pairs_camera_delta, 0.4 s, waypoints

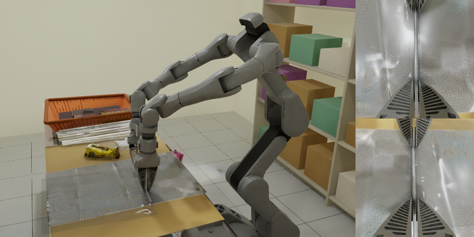R -185 237 1731, 2 100 -9, -96 0 -27, 10. L -135 299 1565, -6 94 33, 96 -4 28, 10. Base. Camera 841, 0 -94 -34

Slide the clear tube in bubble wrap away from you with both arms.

R: position x=-30 y=+4 z=-8 grip=+2 | L: position x=-30 y=+4 z=-9 rotation rx=-0.6 ry=-0.2 rz=+1.2 grip=+1 | base forward=-1 left=-1 turn_left=+0.0
